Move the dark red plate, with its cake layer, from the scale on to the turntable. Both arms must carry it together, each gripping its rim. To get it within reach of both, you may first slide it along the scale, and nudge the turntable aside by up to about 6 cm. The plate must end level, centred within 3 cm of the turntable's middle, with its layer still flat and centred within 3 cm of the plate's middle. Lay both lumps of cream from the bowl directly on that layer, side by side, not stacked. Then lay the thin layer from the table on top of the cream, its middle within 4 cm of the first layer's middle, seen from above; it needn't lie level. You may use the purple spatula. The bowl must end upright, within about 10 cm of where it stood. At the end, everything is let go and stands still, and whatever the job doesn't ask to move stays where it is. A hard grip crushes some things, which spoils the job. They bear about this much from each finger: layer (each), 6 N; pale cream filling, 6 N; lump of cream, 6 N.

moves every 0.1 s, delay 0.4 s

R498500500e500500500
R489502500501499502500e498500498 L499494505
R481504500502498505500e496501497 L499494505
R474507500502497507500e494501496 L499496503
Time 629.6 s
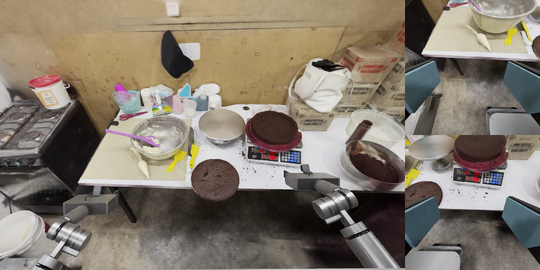C544 R600674371498567574600501501082e608636254 L401687354497567574600502502082e400638237 E500545

R466509499502496509500e492501495 L499496502
R460510498503496511500e491502494 L499496503
R455510497503496513500e491502492 L499498502
R452510494503496515500e490502492
R449508492504497517500e488502490
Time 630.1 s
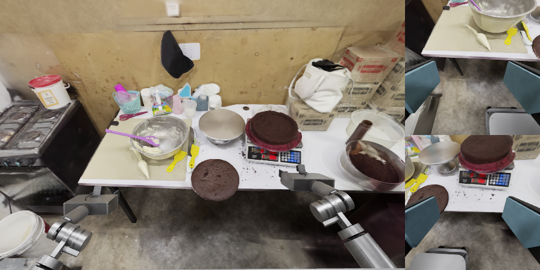C544 R591676372490564576599511504082e607636253 L401687354497567574600502502082e400638237 E500545

R447507490504498518500e487502489
R447506487503498520500e487501489
R449504485503499521500e486501488
R452501483503501521500e485501487
R455499481503502522500e485500487
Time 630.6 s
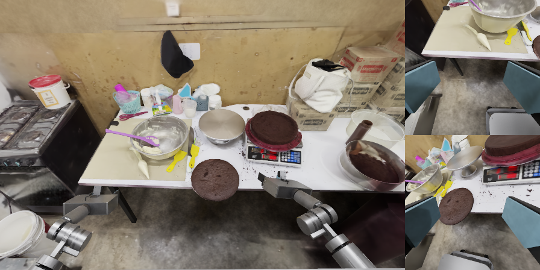C544 R567680369468551580591539511082e602637249 L401687354497567574600502502082e400638237 E500545

R460497480503503523500e485500487
R465495479502504522500e486499487
R471495478502505521500e485499487
R476494478502506522500e485498487
R481494477502507521500e485498487
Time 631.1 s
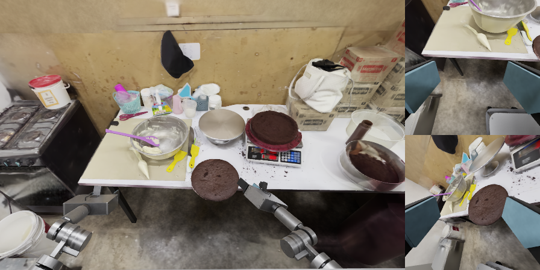C544 R544681361454529584568573512082e595637243 L401687354497567574600502502082e400638237 E500545

R487494477502507519500e485497487
R492494477501508518500e486497488
R495494477501509517500e487497488
R498495477501509516500e487497490
R501496478501508514500e488496490
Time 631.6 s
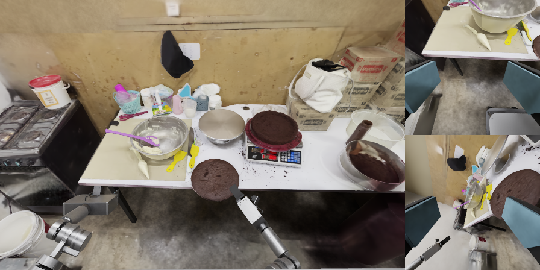C544 R535678350457507590536593510082e588636236 L401687354497567574600502502082e399638237 E500545

R503496479502508512500e489496491
R504496481502507510500e490497492
R503497482501506509500e491497492
R504497484501506507500e493497493
R502498487501505505500e494497495
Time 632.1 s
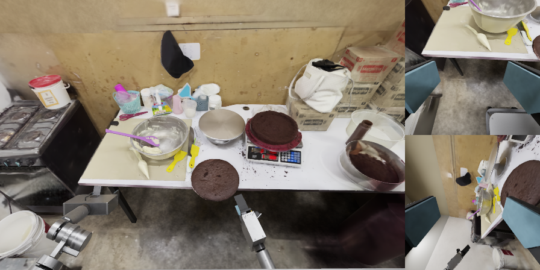C544 R537675339473494596511599509082e582635231 L401687354497567574600502502082e399638237 E500545

R501498491500503504500e495498496
R499498495e497499496
R498498497e498499499
R497498499
R497498500
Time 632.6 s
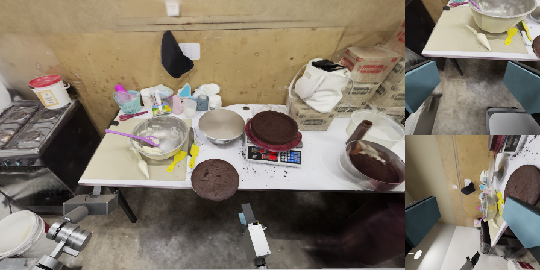C544 R540675331484491598500600509082e579634229 L401687354497567574600502502082e399638237 E500545

R497498500
R497498499
R498498499
R499499500
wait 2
R500505500 L500500500500500500460
R500511500 L500499500500500500460
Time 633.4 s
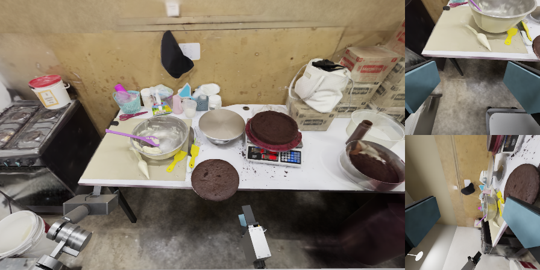C544 R540675330484491598499600509082e578634228 L401687354497567574600502502082e399638237 E500545

R500513501 L500500500500500500469
R499510501 L500500500500500500487
R499511501501500500460e486495529 L500500500500500500493
R499513501501500501460e489502522
R497511503501499500469
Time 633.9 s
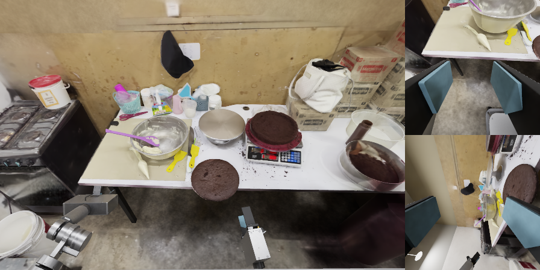C544 R540679330484491598499600509082e576634232 L401687355497567574600502502043e399639237 E500545

R500515500500500500487
R500515500500500500493
R500515500 L500498500
R500515500 L500497500
R500512500 L500495500
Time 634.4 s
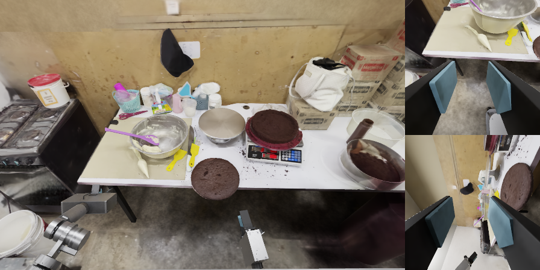C545 R539682323485490598499599510040e571634231 L400685348497567574600502502037e397639231 E500545

R500512500 L501495499
R499512501 L500495499
R500515500 L500496500
R500513500 L500496500
R500512500 L501495500
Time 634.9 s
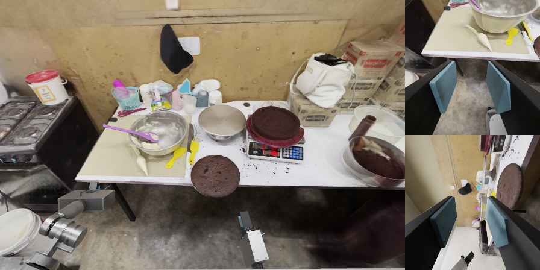C544 R538678328486490598499600510038e569629237 L399674355498567574600502501037e394635238 E500545

R500511500 L500495499
R500510500e498507505 L500495499
R500509500e497506505 L500496500
R499507501 L500495500
R500507501 L500496499
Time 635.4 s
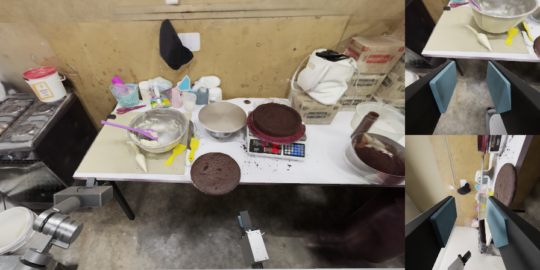C544 R536677330484490598498599510038e569627239 L397667354497567575600502503037e393633239 E500545

R500506500 L500497499
R500506500 L500498500
R500505500 L500497500
R500506500 L500497500
R500505500 L500498500
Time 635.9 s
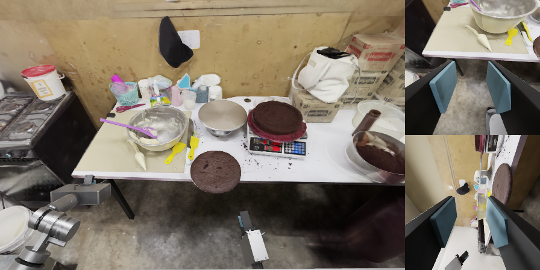C544 R534680330484490598498600510038e566630241 L395666355497567575600502502037e390636240 E500545

R500505500
R500503500 L500498500
R500503500 L500498500
R500503500 L500498500
R500503501
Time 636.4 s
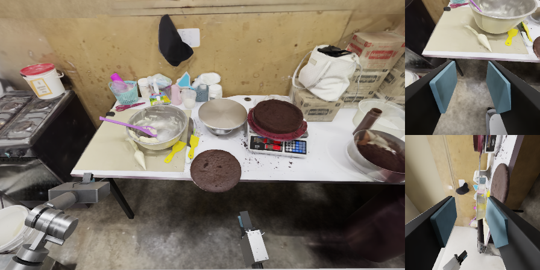C544 R538684330485490598498600510038e569634241 L399668356498567574600502502037e393640243 E500545

R500504501
R500503500
R500504500
R500503500
R500503500
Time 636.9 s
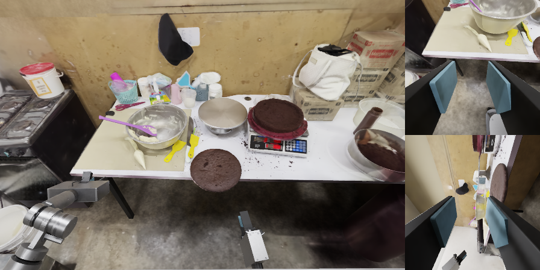C544 R538684330485490598498600510038e569634241 L399666356498567574600502502037e393640244 E500545

R500504500
R500503500
R500502500
hold
hold
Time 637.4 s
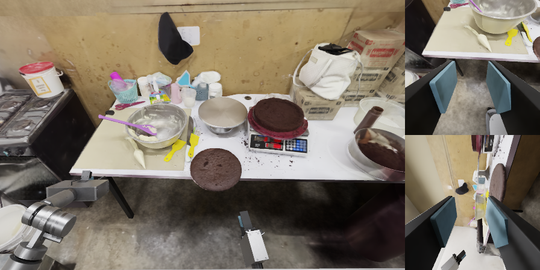C544 R535679330485490598498600510038e566629241 L396659357498567574600502502037e390635244 E500545

hold
hold
hold
L499501500e500500500
L498503500500500502500e500500500
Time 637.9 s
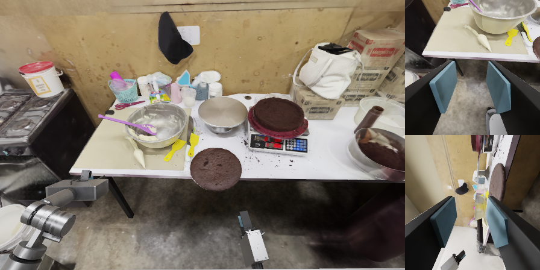C544 R535679330485490598498600510038e566629241 L396658357498567574600502502037e390634245 E500545

L496505500499499504500e501501500
L495508501499498506500e501501501
L493510501500498508500e501501499
L493511501500499510500e501501499
L493511501500499512500e502501500
L495510502500500514500e502501500
L497509502500501515500e502501500
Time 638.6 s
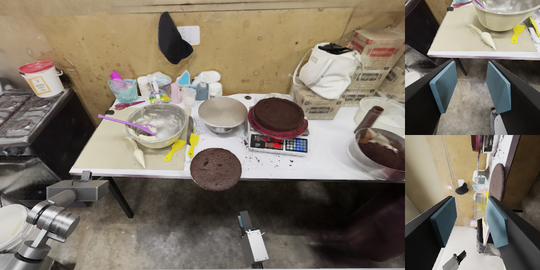C544 R535679330485490598498600510038e566629241 L394660357490566574599511504037e390635245 E500545

L499507502502502516500e502501500
L502505503503503517500e503501499
L508504504503505518500e503501500
L514501505504507519500e503501501
L520500504505508519500e503501500
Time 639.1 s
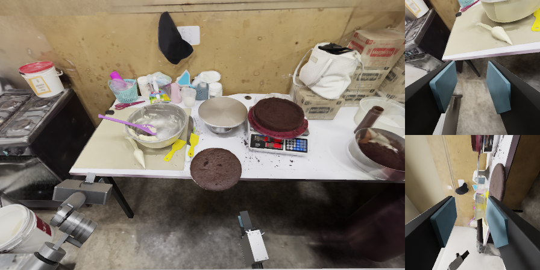C544 R535679330485490598498600510038e566629241 L391664359473559576593537504037e391635245 E500545

L527499503505510519500e504501500
L534498502506512519500e504501499
L541499500506514519500e504501499
L547501497506516518500e503501499
L553502494507518517500e503501499
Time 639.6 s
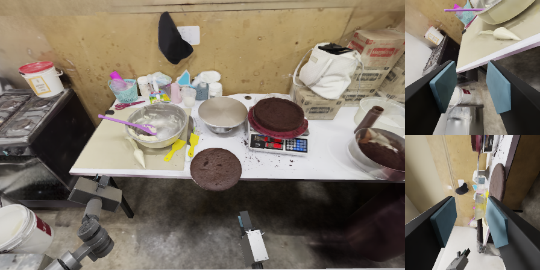C544 R535679330485490598498600510038e566629241 L399664361465541584573568497037e393635245 E500545

L557505490507519517500e504501499
L560507485506520516500e504501499
L562510480506520514500e504501499
L562513475506520513500e504501499
L560514471505520512500e503501499
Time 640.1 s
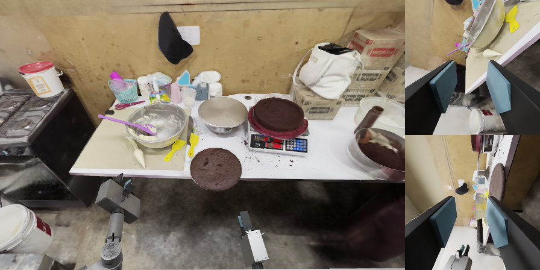C544 R535679330485490598498600510038e566629241 L426663359484519597544589490037e395636245 E500545

L556516467504520511500e502501499
L551517465503520511500e502501498
L546517465503518509500e502501498
L540517465503516507500e503501500
L534516467502515507500e503501500
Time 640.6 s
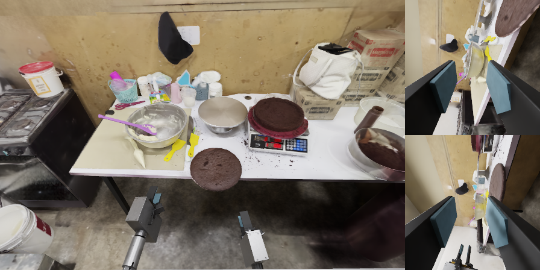C544 R535679330485490598498600510038e566629241 L458669345519508598516598489037e397636245 E500545

L527515471502512506500e502501499
L521512476501509504500e503501499
L515509482500507503500e501501499
L508505490500504502500e500500500
L503503497e501500500
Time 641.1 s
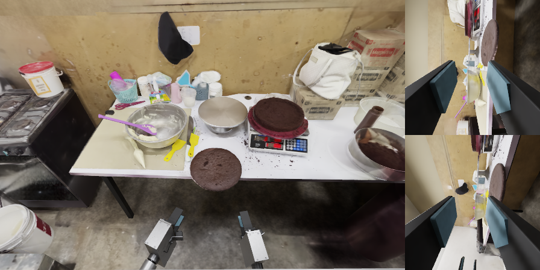C544 R535679330485490598498600510038e566629241 L479677327546508589499600491037e398636244 E500545

hold
hold
hold
hold
B505498499
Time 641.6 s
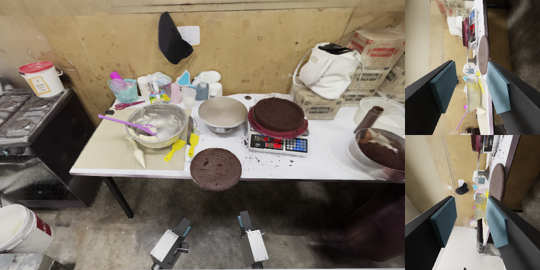C544 R535679330485490598498600510038e566629242 L484679322552509585496600492037e398636244 E500545

B510497497
B514495495
B517494495
B518494494
B518494493
B518494493
B518493493
B518493493
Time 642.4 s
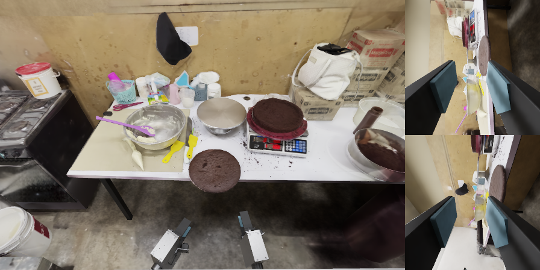C544 R535684332485490598498600510038e566634243 L484684324552509585496600492037e398642246 E500545

B518493493
B518493493
B518493493
B518493494
B518494494
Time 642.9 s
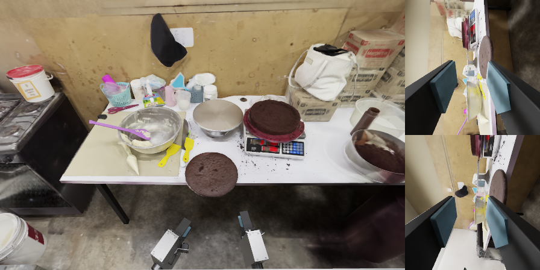C544 R538679330485490598498600510038e569629241 L487680322551509586496600492037e402637243 E500545

B518494494
B518494493
B518493493
B518493493
B518493493
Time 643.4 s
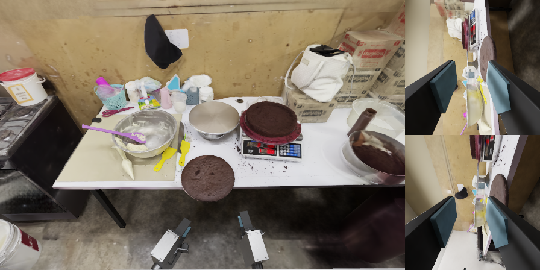C544 R536682332484490598498600510038e568632243 L485682323551509586496600492037e400640244 E500545

B518493493
B518494493
B519494493
B519494493
B519493493
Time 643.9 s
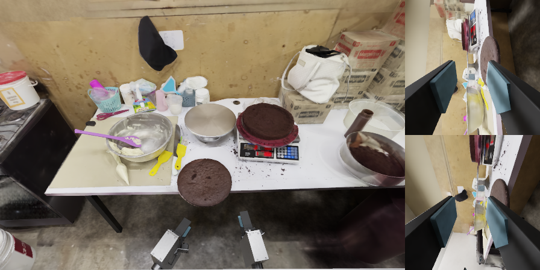C544 R536681330485490598498600510038e567631241 L485681322552509585496600492037e399638243 E500545

B518493494
B518493494
B518493493
B518494493
B518494493
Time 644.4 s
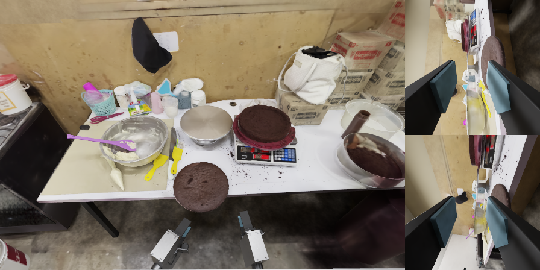C544 R534680332485490598498600510038e565630243 L483680324551509585496600492037e397638245 E500545

B518494493
B518493493
B518493493
B518493493
B518493493
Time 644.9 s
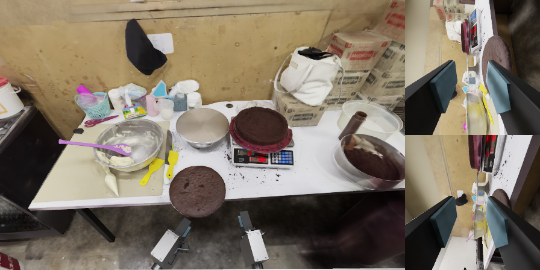C544 R533682327485490598498600510038e564632238 L482682319552509585496600492037e396640240 E500545

B518494494
B518494493
B518494493
B518493493
B518493493
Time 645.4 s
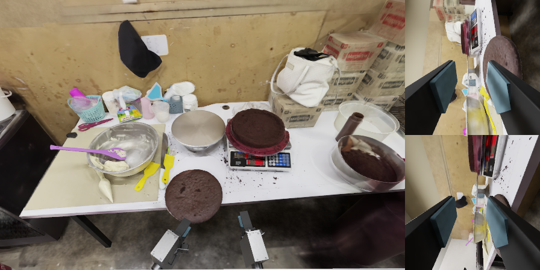C544 R537680330484490598498600510038e569630241 L486681321551509586496600492037e401638242 E500545

B518493494
B518494494
B518494493
B518494493
B518493493
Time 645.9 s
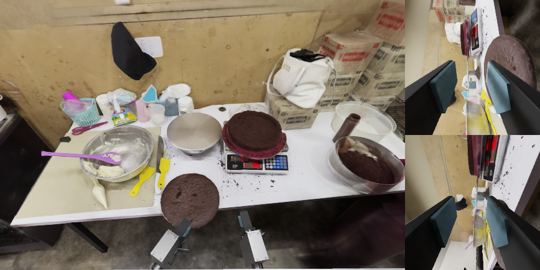C544 R541676329485490598498600510038e573626241 L490676321551509586496600492037e405634242 E500545

B518493493
B518493493
B518494494
B518494494
B519494493
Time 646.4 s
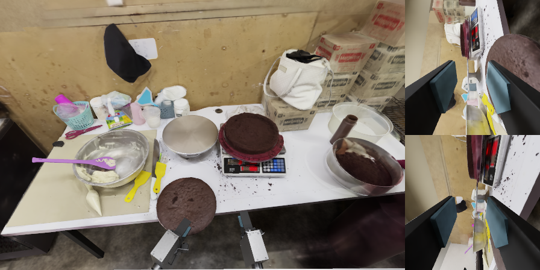C545 R539682326485490598498600510038e571632237 L488682318551509586496600492037e403639239 E500545

B519494493
B519493493
B518493493
B518493493
B518493493
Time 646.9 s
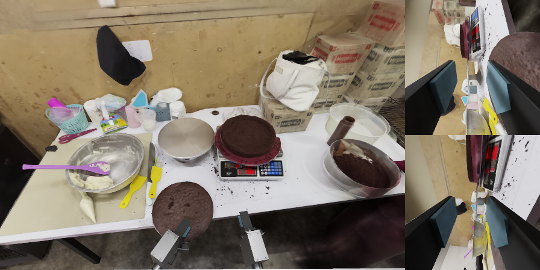C545 R535681327485490598498600510038e566631238 L484681319551509585496600492037e398639240 E500545

B518494493
B518494493
B518494493
B518494494
B518493494
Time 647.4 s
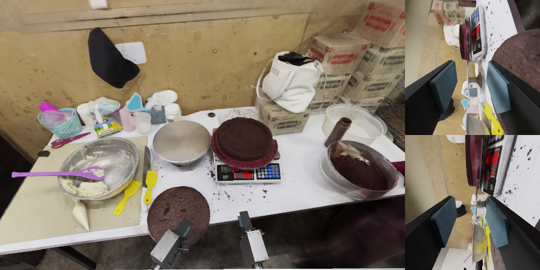C544 R537680329484490598498600510038e568630240 L486681321551509586496600492037e401638242 E500545

B518493494
B518493493
B518494493
B518494493
B518494493
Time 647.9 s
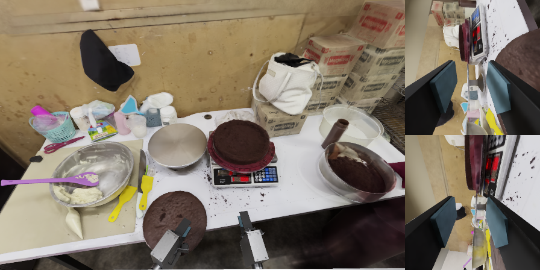C544 R539682329485490598498600510038e570632240 L488682321551509585496600492037e402640242 E500545

B519494493
B519493493
B519493493
B518493493
B518494494
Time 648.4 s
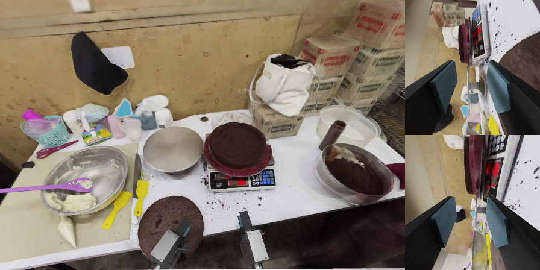C545 R537682329485490598498600510038e568632240 L486682321551509585496600492037e401640242 E500545

B518494493
B518494493
B518494493
B518493493
B518493494
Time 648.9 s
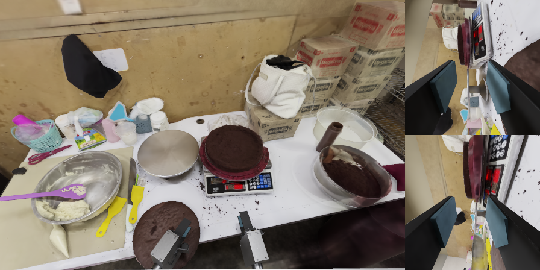C545 R536680331484490598498600510038e568630242 L485681322551509586496600492037e400638243 E500545

B518493494
B518494493
B518494493
B519494493
B519494493
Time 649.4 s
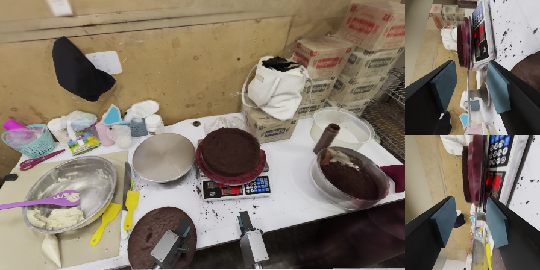C544 R537680330484490598498600510038e569630241 L486680321551509586496600492037e401638242 E500545

B519494493
B518493493
B518493494
B518493494
B518494493
